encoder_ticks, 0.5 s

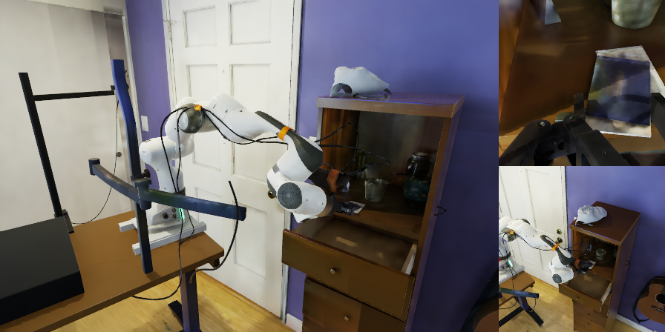R joints -80 44 -1 -78 70 103 60, 682 333 -368, -13 90 -42, 99 15 1, 56. Camera 1202 -466 77, -75 58 -31, 61 79 0
1135,2550,2032,1158,2840,3217,2736,56

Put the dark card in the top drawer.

1134,2538,2023,1166,2838,3193,2757,15
